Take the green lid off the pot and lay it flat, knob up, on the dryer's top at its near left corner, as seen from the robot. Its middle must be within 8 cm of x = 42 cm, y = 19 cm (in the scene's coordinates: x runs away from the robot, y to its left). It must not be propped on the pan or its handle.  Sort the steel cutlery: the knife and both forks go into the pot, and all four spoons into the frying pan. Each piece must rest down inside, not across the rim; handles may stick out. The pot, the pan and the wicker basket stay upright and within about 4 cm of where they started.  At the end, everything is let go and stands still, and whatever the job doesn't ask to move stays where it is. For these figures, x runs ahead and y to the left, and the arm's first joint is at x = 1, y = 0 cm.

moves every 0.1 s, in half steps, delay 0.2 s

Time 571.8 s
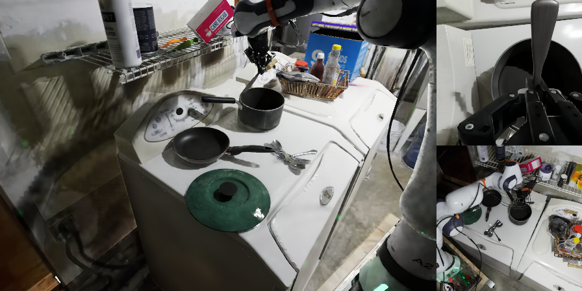C536 R544592498525593529572502431009e584522374

R514486522505498491492
R506492513505500491492
R507492510505500491492
R506492508505500491492
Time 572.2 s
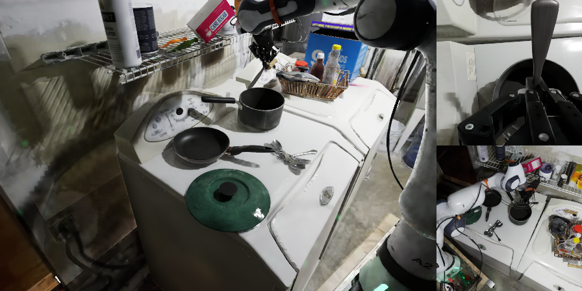C536 R548590502526592530574502432009e584523375

R502492505504500494492
R498524501
R496556495
R495584493
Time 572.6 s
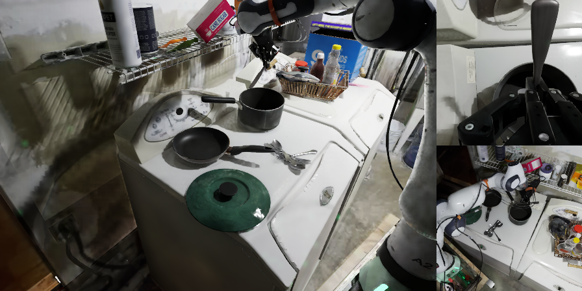C536 R548589503529590532574500433009e584523376

R498572495
R495578489
R492578486
R489584481
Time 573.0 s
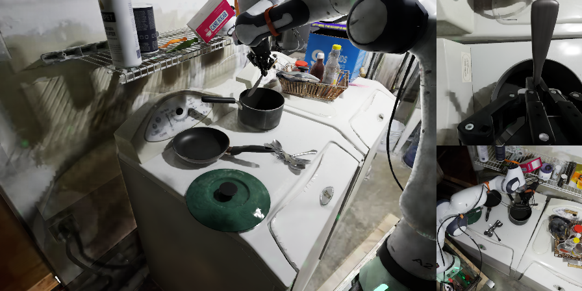C536 R547600503530590531574498433009e582525377

R492570482
R495566483
R497558484
R498552486
